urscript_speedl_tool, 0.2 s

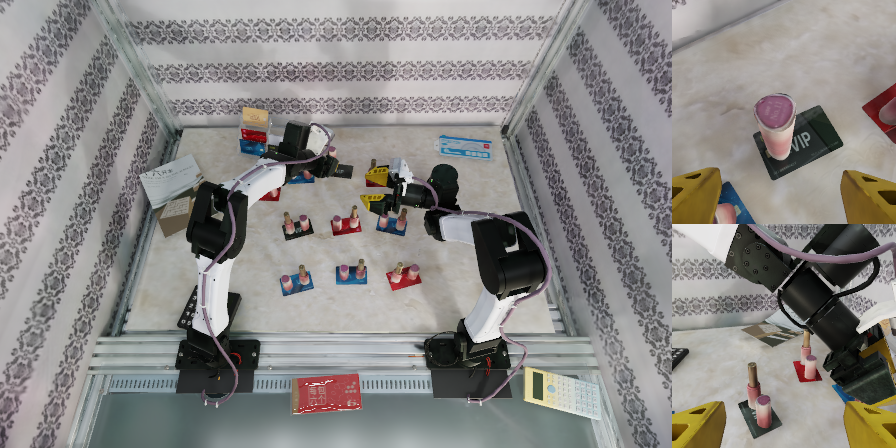R 64 751 532, -97 1 22, 22 0 97, 58. L -50 850 709, 45 65 61, 81 0 -59, 59. Camera 957, -1 87 50, 100 2 0

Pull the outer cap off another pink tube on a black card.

speedl(in_tool([0.003, 0.002, 0.000, -0.01, 0.00, 0.02]), a=5) # right
rq_move(96) # right
speedl(in_tool([0.002, 0.000, 0.083, 0.02, -0.03, -0.04]), a=5) # left
rq_move(95) # left
